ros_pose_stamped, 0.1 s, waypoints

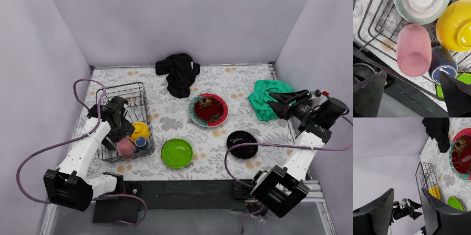R 284 -335 308, 88 45 -17, -13 -13 -98, 42. L 182 279 156, 18 25 -95, 74 -67 -3, 80. Camera -181 17 960, 51 2 -86, 0 -100 -3
right_pose: {position: {x: 0.2844, y: -0.3348, z: 0.3077}, orientation: {x: -0.664, y: 0.381, z: -0.350, w: 0.540}}
right_gripper: {position: 0.0419}
left_pose: {position: {x: 0.1820, y: 0.2789, z: 0.1563}, orientation: {x: -0.904, y: -0.399, z: -0.134, w: 0.078}}
left_gripper: {position: 0.0805}

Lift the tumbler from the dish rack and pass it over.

right_pose: {position: {x: 0.2845, y: -0.3348, z: 0.3080}, orientation: {x: -0.666, y: 0.379, z: -0.347, w: 0.540}}
right_gripper: {position: 0.0423}
left_pose: {position: {x: 0.1860, y: 0.2800, z: 0.1384}, orientation: {x: -0.906, y: -0.393, z: -0.144, w: 0.066}}
left_gripper: {position: 0.0806}
